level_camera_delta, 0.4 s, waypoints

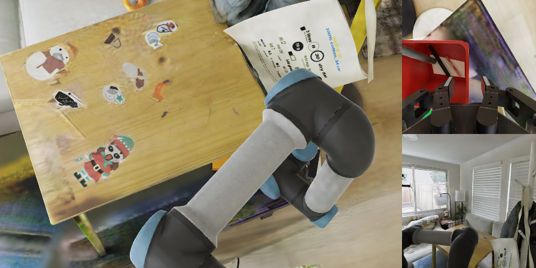R 260 1629 620, -8 99 15, -21 13 -97, 41. Camera 1744, 0 91 42, 100 0 0

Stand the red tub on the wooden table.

R498525503500500500499
